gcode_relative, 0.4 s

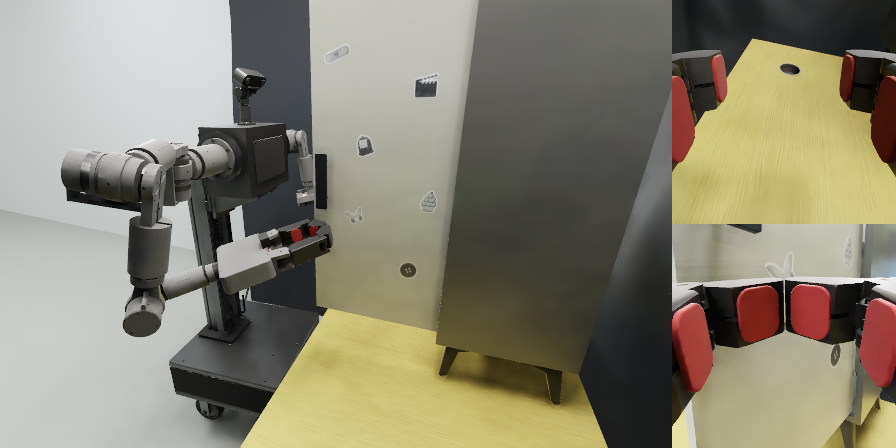R 528 -388 407, 78 59 22, 60 -80 0, 1. L 764 249 191, 94 -4 -34, 0 -99 12, 106. Base. Head 0 34. Camera 753 -1134 707, -26 90 -34, 96 28 0

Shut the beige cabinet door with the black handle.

T1 G91 G1 X2.6 Y37.0 Z-1.4 A1.0 B-1.7 C0.0 S0.0
